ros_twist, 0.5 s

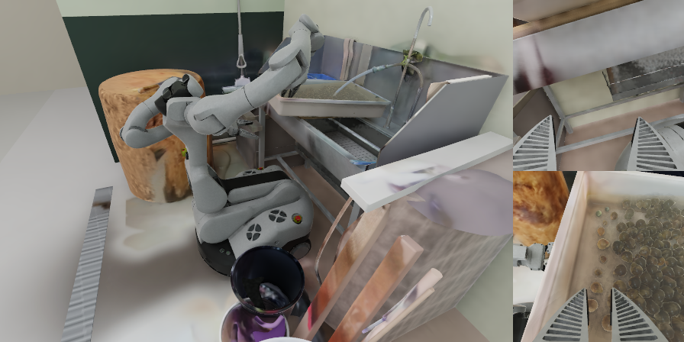R 473 80 888, -2 50 -86, 100 -5 -5, 34. L 370 253 649, 94 -1 -34, -12 -95 -28, 119. Camera -145 -1046 1314, 31 76 -56, 93 -38 0

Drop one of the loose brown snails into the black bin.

right_twist: {linear: {x: -0.006, y: 0.029, z: -0.067}, angular: {x: -0.03, y: -0.02, z: 0.09}}
right_gripper: {position: 0.034}
left_twist: {linear: {x: 0.000, y: 0.000, z: 0.000}, angular: {x: 0.00, y: 0.00, z: 0.00}}
left_gripper: {position: 0.119}
